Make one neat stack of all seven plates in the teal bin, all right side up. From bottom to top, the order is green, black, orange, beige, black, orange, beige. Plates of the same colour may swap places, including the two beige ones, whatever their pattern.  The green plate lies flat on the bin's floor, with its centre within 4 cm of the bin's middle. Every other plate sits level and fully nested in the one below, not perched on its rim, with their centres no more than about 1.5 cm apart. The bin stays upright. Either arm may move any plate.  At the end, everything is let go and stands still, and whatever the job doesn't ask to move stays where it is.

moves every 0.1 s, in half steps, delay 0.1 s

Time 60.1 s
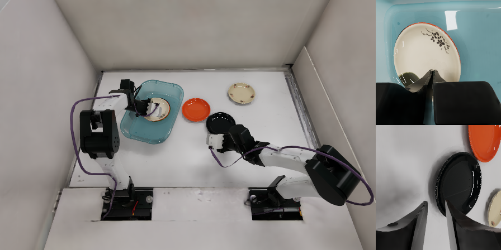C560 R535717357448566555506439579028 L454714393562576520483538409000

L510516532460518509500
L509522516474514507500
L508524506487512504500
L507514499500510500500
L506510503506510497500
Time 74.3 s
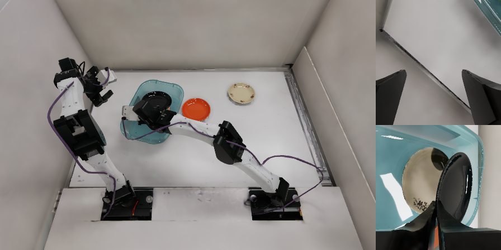C560 R453702387457559569514429569003 L398686404529576559553538424085

R506502503
R506500503
R503500503
R503498503
R503498503
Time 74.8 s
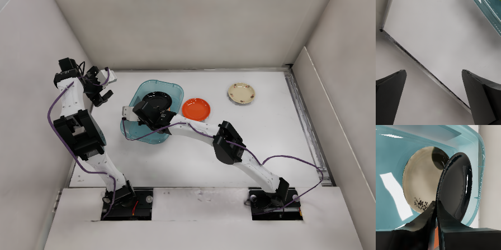C560 R453703387458559569514429569003 L398686404529576559553539424085

R503498503
R503498503
R503498503
hold
R503498503
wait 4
R496510498
R489524497
R483540496
R478556496
R475566496500500500508
R473564494
R476540492500500503514
R478516490497500506500
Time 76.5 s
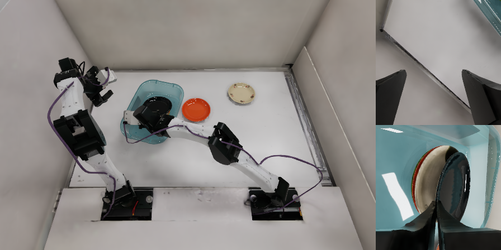C560 R452713388460561569513430570004 L398686404529576559553539424085

R478506488494500508500
R478504488491500508493
R481506485491498505493
R485514484490498504495
R488514484492498500508
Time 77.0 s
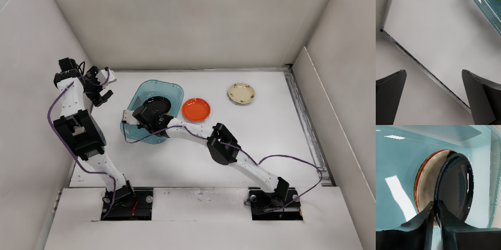C560 R450713388458560568516432571009 L398686404529576559553539424085

R489512485493496501508
R489508485494496500516
R489504483494496500511
R488498478497498500514
R487494474497498500507
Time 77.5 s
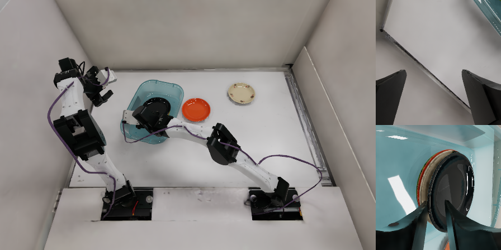C560 R450714387458562567516433572028 L398686404529576559553539424085

R487482471497498500505
R485472468
R494450467497498500494
R502432466499496501494
R526404466
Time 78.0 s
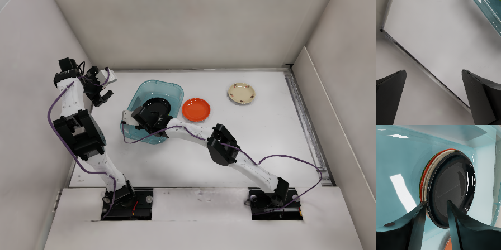C560 R450714385459564566515434573028 L398686404529576559553539424085

R547366465
R578346467503498506500
R559370476502498509500
R576390480501498507500
R574428487500498506500
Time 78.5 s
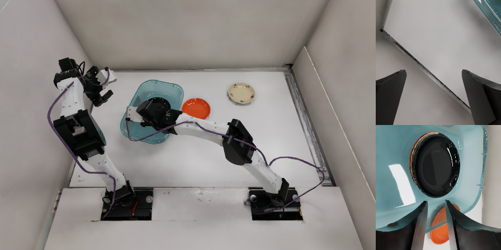C560 R460695380459563566516433573028 L398686404529576559553539424085

R593462486
R591458490
R558450493503494506500
R554456491505490509500
R559470490504486507500
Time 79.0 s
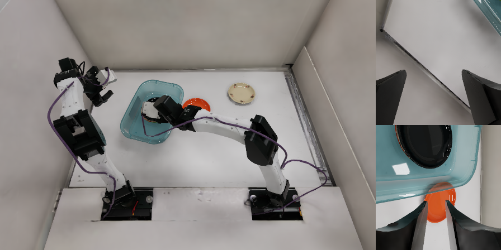C560 R478690379461565566517435574028 L398686404529576559553539424085

R574490484501484504500
R553484490503486506500
R545492496504482507500
R538508495502474509500
R550532487500468506500
